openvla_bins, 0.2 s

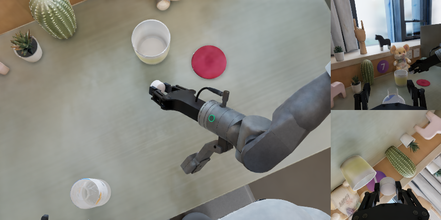R -11 -44 906, -67 -39 63, -73 22 -64, 30. L -178 205 757, 12 -99 0, 99 12 -1, 72. Camera 1038, 0 -18 -98

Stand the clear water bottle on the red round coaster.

128 127 124 136 123 125 0 131 133 139 120 127 130 255
